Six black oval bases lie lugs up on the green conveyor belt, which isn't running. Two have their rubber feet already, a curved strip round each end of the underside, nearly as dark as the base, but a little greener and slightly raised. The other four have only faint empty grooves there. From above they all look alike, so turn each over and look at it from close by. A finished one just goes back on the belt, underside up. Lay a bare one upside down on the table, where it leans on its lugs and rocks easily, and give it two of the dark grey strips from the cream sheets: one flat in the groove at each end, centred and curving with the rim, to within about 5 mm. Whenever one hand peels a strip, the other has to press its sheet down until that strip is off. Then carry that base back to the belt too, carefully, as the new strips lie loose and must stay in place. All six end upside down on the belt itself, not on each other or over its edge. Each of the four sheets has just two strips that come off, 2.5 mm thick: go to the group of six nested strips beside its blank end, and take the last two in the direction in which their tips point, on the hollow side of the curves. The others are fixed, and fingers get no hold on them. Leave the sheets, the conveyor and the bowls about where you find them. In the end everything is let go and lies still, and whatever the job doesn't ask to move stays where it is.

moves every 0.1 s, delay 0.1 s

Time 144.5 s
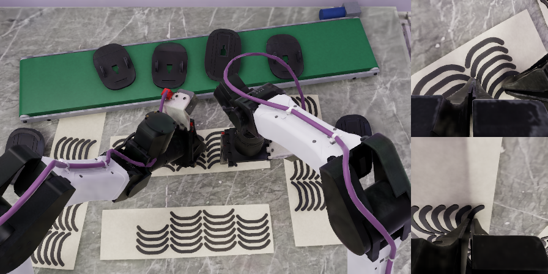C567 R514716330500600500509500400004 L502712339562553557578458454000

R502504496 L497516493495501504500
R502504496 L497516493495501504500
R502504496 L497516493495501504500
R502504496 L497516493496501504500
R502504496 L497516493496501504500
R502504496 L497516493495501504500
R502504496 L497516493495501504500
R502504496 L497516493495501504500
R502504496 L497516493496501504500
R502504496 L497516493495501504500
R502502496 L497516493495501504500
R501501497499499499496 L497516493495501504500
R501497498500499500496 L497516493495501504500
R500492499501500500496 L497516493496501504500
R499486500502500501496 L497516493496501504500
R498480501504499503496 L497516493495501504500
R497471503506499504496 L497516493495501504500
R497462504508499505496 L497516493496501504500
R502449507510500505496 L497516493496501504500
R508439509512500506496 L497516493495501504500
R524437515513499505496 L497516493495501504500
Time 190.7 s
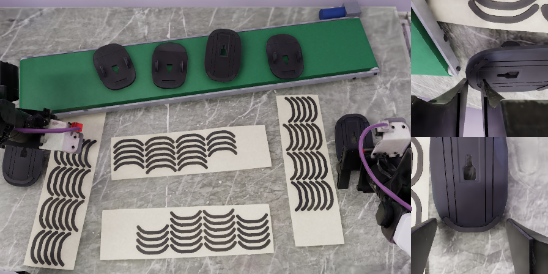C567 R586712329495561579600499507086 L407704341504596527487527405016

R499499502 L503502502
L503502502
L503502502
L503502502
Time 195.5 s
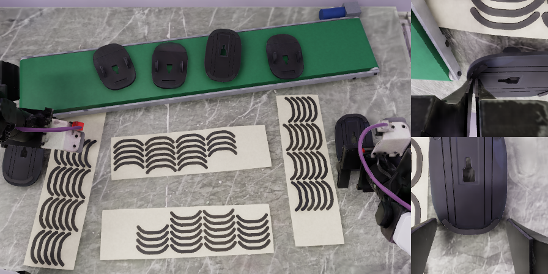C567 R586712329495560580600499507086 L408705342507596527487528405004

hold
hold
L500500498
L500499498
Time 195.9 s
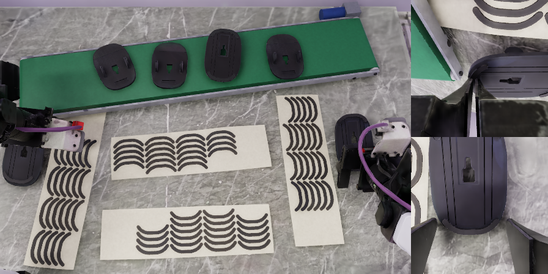C567 R586712329495560580600499507086 L408705342507596528487529405004

L500499498
L500497498
L500495497500500500496
L501493497501500500496
L501492497
L501494497500500500496
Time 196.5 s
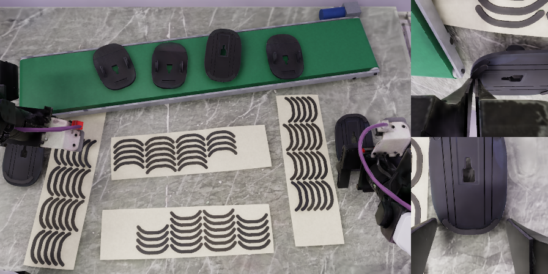C567 R586712329495560580600499507086 L408703342507595530487530406004

L500496496
L500499496
L500499496
L500499497
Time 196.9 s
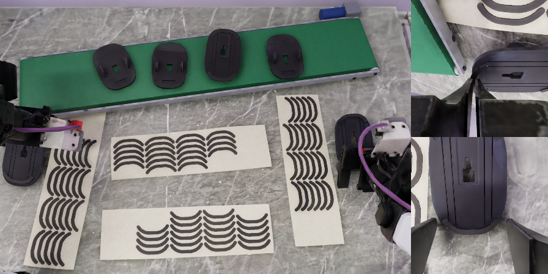C567 R586712329495560580600499507086 L408702342506595530487531406004

L500499497
L500498498
L501498498
L500498499
L500497501
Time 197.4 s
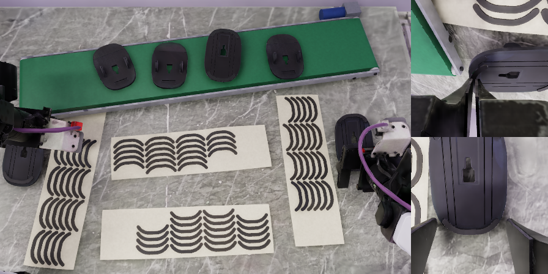C567 R586712329495560580600499507086 L408703341507596529487529405004

L499497502
L500498503
L500498503
L500498504
L500498503
L499498503
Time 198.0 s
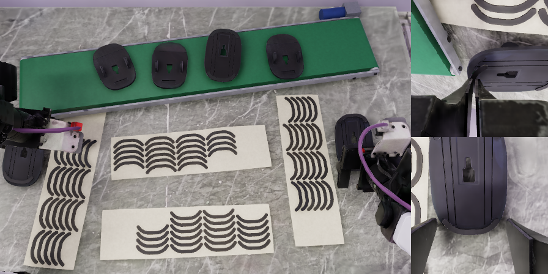C567 R586712329495560580600499507086 L408702341507596529487529405004

hold
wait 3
L500502502501500501496
L499502504
L499505504
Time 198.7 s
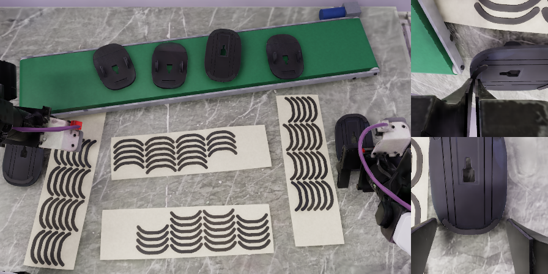C567 R586712329495560580600499507086 L408702341507595529487530405004

L498507503
L499509502
L499511500498500500496
L499511499
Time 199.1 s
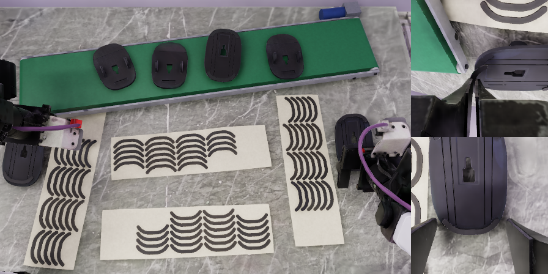C567 R586712329495560580600499507086 L408701343506595531487532406004

L499512498497500500496
L500512498497500500496
L500511498497500500496
L500511498
L500511498
L500510498
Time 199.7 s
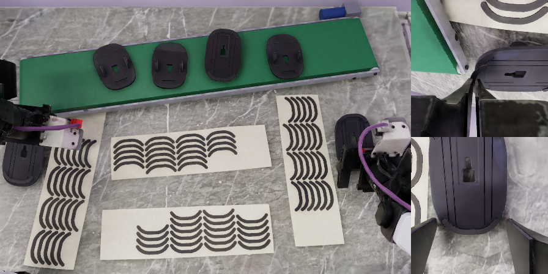C567 R586712329495560580600499507086 L408702343506595531487532406004

L500506498
L500503498
L500502498
L500502497
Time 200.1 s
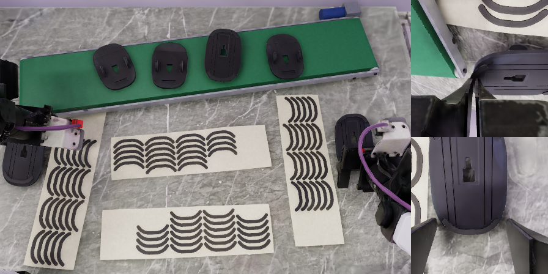C567 R586712329495560580600499507086 L408704343507595530487530406004

L500502497
L500502497
L500502497
L499501498
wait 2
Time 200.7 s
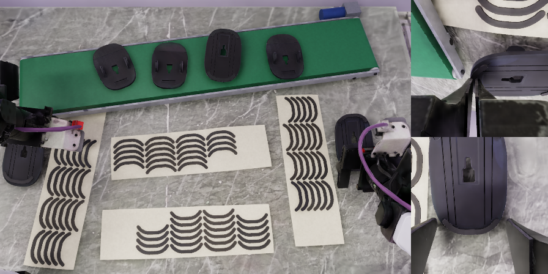C567 R586712329495560580600499507086 L408704342507595529487530405004

hold
L500500500500500500514
L500500500500500500512
L500500500500500500511
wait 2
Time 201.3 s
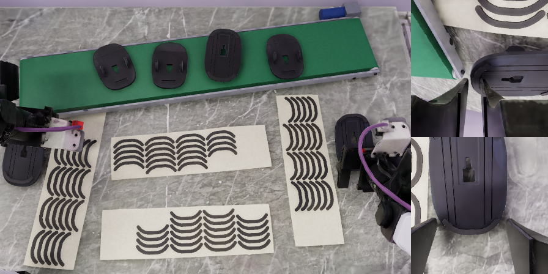C567 R586712329495560580600499507086 L408704342507595529487530405016

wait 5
R500500502 L500497500501500501500
R499499504501499501500 L500494501
R498499506502498501500 L499485501504500501500
R498499508503497501500 L499477500507500501500
R498499508503497501500 L498469490508501501500
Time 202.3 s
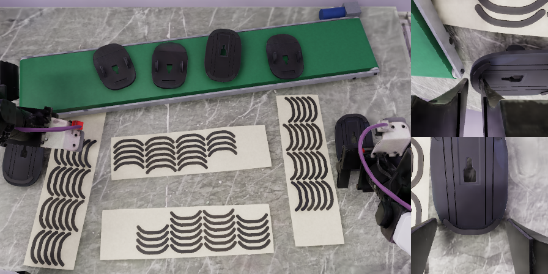C567 R585712329494560580600499507086 L408704342506595529487530405016

R499498508503498500500 L497465480507501501500
R500497507503499500500 L496477466503502501500
R500497507 L495491457499504501500
R501498506 L497504454495505501500
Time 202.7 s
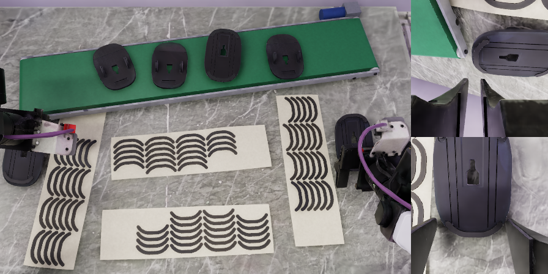C567 R585713330493560580600500509086 L406695339505593537488537408016

R500498505502499500494 L499514457494506501500
R501499505501499500494 L500519462496506500500
R500498504501500499495 L500522466496506500500
R500498503 L500523474498506500500
